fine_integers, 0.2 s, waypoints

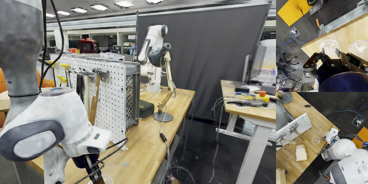R 396 -191 36, 20 -11 -97, 45 89 0, 52. Camera 150 -471 467, 83 46 -30, 49 -87 3
39637,-19076,3614,6736,28380,-833,5154

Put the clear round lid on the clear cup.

39694,-19146,3388,6749,28374,-808,4817
